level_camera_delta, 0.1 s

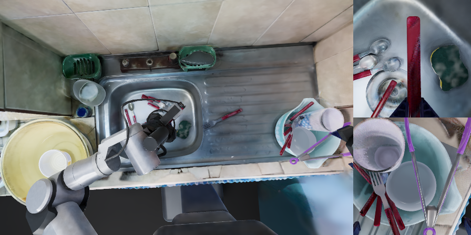R 490 518 -67, 29 94 16, 48 0 -88, 102. L -31 708 15, 27 92 28, 72 0 -70, 13. Camera 871, 0 100 5, 100 0 0

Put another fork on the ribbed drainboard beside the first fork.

R500500500500500500501 L535501495500506500487
